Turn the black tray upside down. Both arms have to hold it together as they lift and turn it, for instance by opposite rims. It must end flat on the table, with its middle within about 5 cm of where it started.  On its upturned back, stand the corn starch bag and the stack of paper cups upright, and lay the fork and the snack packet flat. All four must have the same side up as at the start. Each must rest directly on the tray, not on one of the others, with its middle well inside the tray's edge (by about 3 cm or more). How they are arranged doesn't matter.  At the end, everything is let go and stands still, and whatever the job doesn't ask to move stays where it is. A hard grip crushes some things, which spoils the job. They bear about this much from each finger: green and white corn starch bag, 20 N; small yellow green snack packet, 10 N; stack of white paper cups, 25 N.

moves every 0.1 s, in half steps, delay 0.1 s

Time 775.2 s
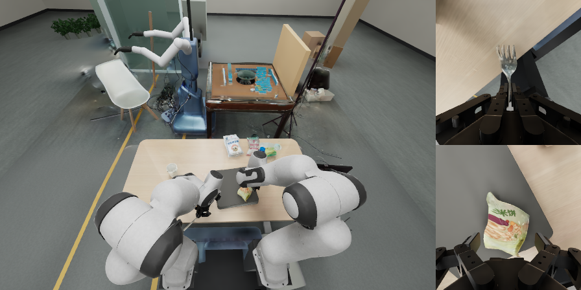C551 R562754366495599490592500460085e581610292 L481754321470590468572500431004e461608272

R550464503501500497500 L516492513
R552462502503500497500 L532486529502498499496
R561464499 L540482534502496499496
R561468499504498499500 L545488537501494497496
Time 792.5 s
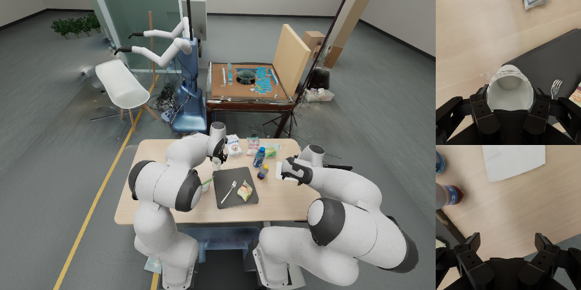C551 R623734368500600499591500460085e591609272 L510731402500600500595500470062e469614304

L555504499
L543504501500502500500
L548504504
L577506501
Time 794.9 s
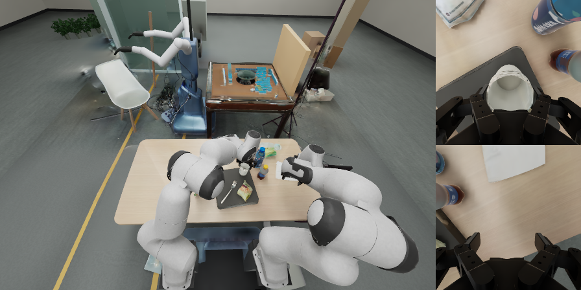C551 R623734368500600499591500460085e591609272 L557747401500600500594500467062e488629322

L501512502
L503506501
hold
hold
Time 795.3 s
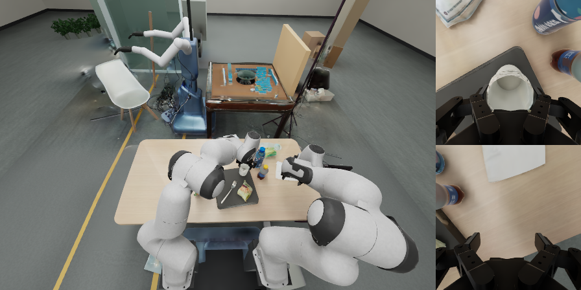C551 R623734368500600499591500460085e591609272 L557749401500600500594500467062e488630322

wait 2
L500502500500502500523
L500502500500502500523
L500502500500500500520
L500500500500500500512
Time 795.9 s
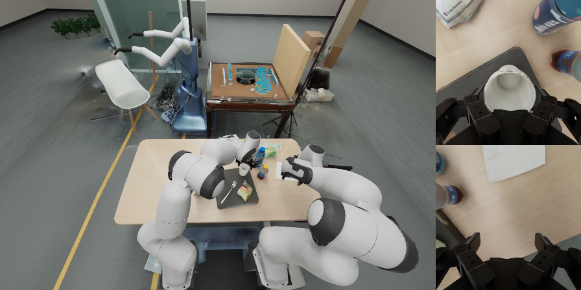C551 R623734368500600499591500460085e591609272 L557749401500600500594500466082e488630322

hold
hold
hold
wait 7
L500468500500500500465
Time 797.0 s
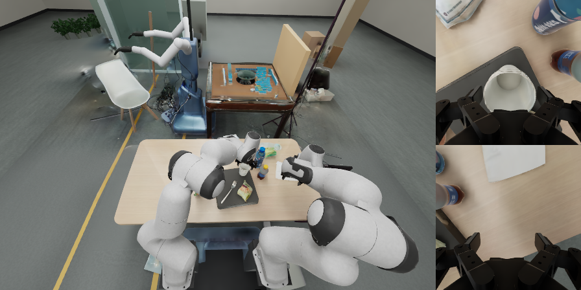C551 R623734368500600499591500460085e591609272 L557749401500600500594500466085e487629321

L500436500500500500465
L480412486499506503468
L459414470499510503477
L444448463499512503486
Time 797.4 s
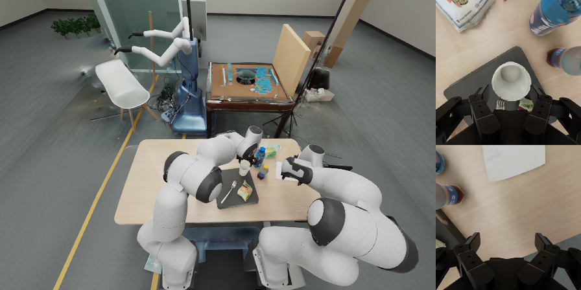C551 R623734368500600499591500460085e591609272 L553733399498600501593502462055e484623315

L441470462501514504495
L445482461501514504500
L470488477503508501500
L464488477503506501500
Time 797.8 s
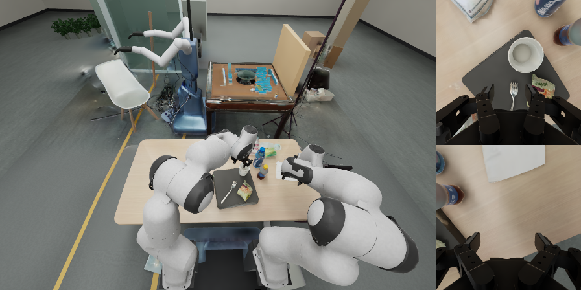C551 R623734368500600499591500460085e591609272 L542727392496600502589505454050e477616305

L454492472501510504500
L437486461501514504500
L461486476503508501500
L464492477503508501500
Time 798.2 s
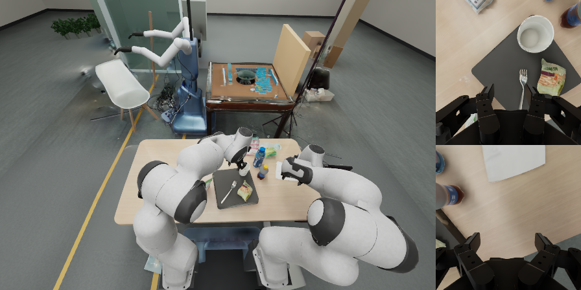C551 R623734368500600499591500460085e591609272 L532724387493600504585508448050e472612297

L457498471501512502500
L437492461503514503500
L458488477503508501500
L464496477503508501500
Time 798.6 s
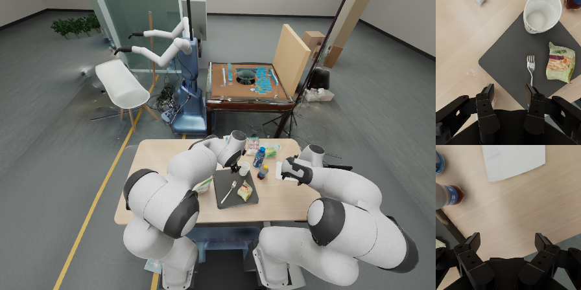C551 R623734368500600499591500460085e591609272 L523723381492599506580510441050e468610288

L456500473503512503500
L434494460503512503500
L459492475503508501500
L465496479503508501500
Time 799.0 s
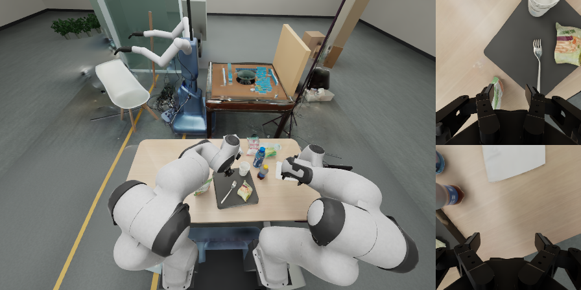C551 R623734368500600499591500460085e591609272 L513722375490599508575513436050e463609278

L458502473503512503500
L434498460503514503500
L459494475504508500500
L468496482503506501500
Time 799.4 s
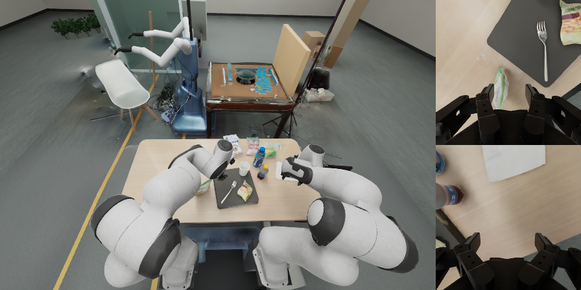C551 R623734368500600499591500460085e591609272 L503721369489599511570515430050e458609268

L467502480501508502500
L456500473503508501500
L462496478504508500500
L483498489
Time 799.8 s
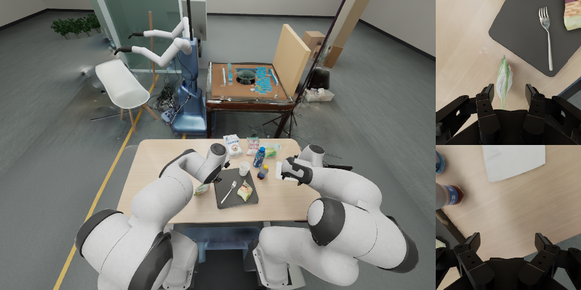C551 R623734368500600499591500460085e591609272 L496721365489599513565517426050e455610261

L486502492501504502500
L485500493
L479500490501502502500
L482498492503504501500
